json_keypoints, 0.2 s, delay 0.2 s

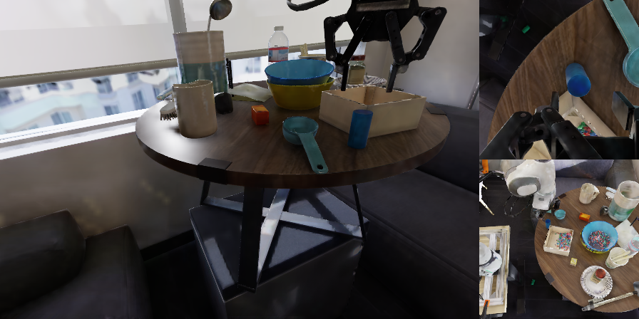R 399 118 101, 0 -1 -100, 87 49 0, 59. Camera 209 485 181, 73 -49 -47, -58 -81 -6
{"arm": {"points": [399.5, 118.4, 221.0, 364.6, 98.5, 101.1, 433.9, 137.0, 100.8]}}

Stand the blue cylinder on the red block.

{"arm": {"points": [397.3, 115.4, 177.4, 362.9, 95.5, 57.4, 432.2, 134.1, 57.4]}}
